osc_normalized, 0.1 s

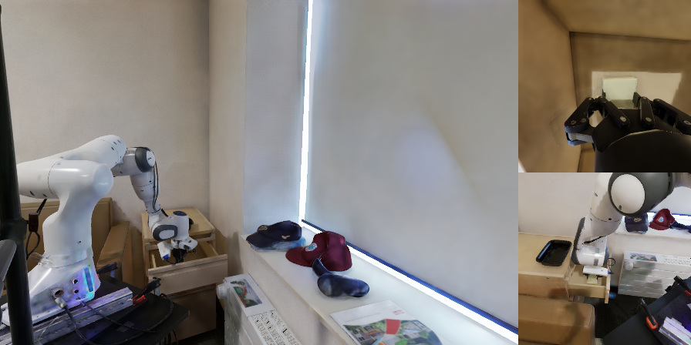R 567 135 -181, 6 9 -99, 58 80 11, 58. Camera -380 -806 543, 88 45 -13, 45 -89 2

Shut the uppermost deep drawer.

[0.000, 0.000, 0.000, 0.000, 0.000, 0.000, 0.57]
